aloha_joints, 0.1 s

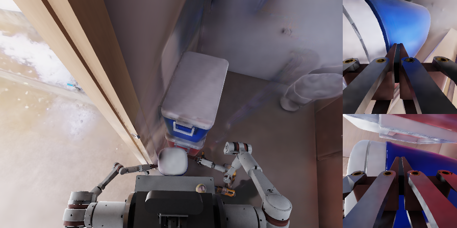R joints -42 91 -84 -65 -65 79 -120, 386 -114 310, 39 89 -23, 9 -29 -95, 0. L joints 88 66 -52 -96 135 -49 -34, 305 147 319, 25 -58 -77, -5 79 -61, 0. Camera 41 -2 1716, 46 3 -89, 2 -100 -2
[1.544, 1.151, -0.915, -1.669, 2.364, -0.857, -0.600, 0.00, -0.732, 1.592, -1.470, -1.132, -1.128, 1.378, -2.089, 0.00]

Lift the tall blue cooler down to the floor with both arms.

[1.531, 1.170, -0.905, -1.652, 2.394, -0.872, -0.615, 0.00, -0.756, 1.598, -1.468, -1.096, -1.127, 1.369, -2.084, 0.00]
